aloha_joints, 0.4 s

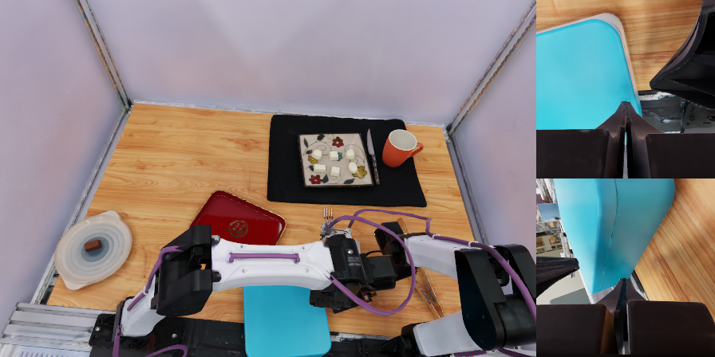R joints 11 87 28 -41 -60 -22, 94 -147 47, -26 82 -50, 32 -42 -85, 0. L joints -79 122 106 -70 -15 -74, 92 -105 94, 26 -2 -97, -7 -100 1, 0. Camera -110 20 847, 56 2 -83, 8 -100 3
[-1.374, 2.129, 1.843, -1.215, -0.257, -1.295, 0.00, 0.200, 1.523, 0.493, -0.717, -1.043, -0.384, 0.00]

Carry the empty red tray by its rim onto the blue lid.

[-1.375, 2.118, 1.859, -1.242, -0.256, -1.294, 0.00, 0.200, 1.523, 0.493, -0.717, -1.043, -0.384, 0.00]
